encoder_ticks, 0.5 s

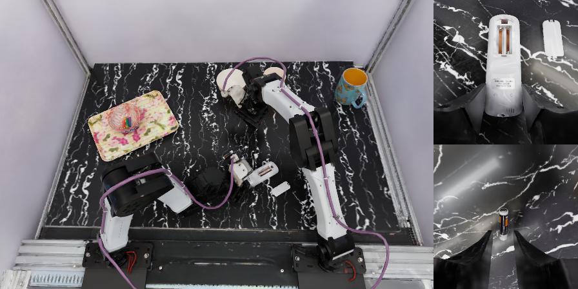R joints 22 138 117 -55 -9 -35, 456 -109 23, 15 24 -96, 85 -53 0, 27. L joints -59 115 36 58 0 0, 239 -80 20, 49 -80 -35, -85 -53 0, 46. Camera -160 -26 952, 50 5 -87, 3 -100 -4
2303,3621,3374,1422,1943,1652,27,1380,3352,2456,2710,2047,2045,46

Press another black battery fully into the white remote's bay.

2303,3627,3353,1441,1947,1662,26,1379,3348,2460,2687,2046,2046,30
